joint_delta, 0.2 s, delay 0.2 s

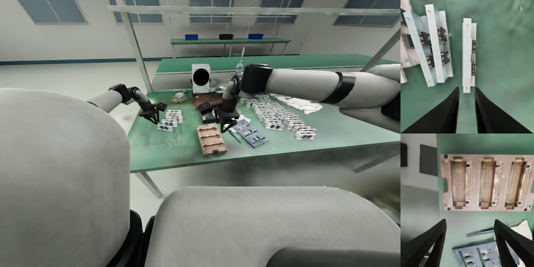R joints -70 45 -63 -127 1 57 -77, 426 -32 147, -2 14 -99, 98 21 1, 59. L joints -48 48 -35 -69 -10 -12 -86, 569 312 51, -5 -25 -97, -98 21 0, 19. Torso joints 480. Base. Camera 62 59 475, 70 0 -72, 0 -100 0

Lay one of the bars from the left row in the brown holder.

R500500500500500500500502 L487487469537500485521501 B500500500
